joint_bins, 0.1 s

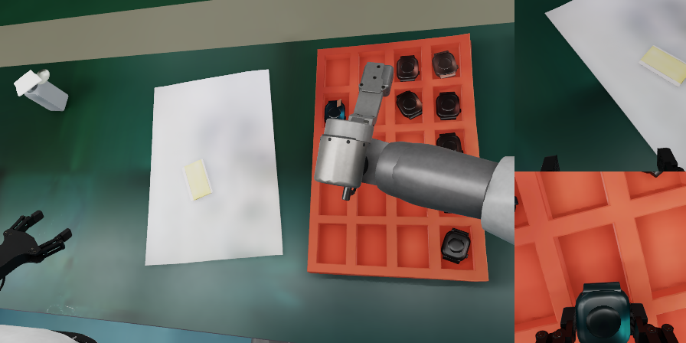R joints 74 40 -101 -106 143 5 -71, 415 -134 105, 30 -5 -95, -17 -98 0, 40. L joints 45 19 -58 -119 -14 28 -68, 257 431 191, 74 -31 -59, -39 -92 0, 72. Camera 153 -188 870, 28 31 -91, 10 -95 -29

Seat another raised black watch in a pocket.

131 126 121 137 122 140 142 90 128 128 128 128 128 128 128 255
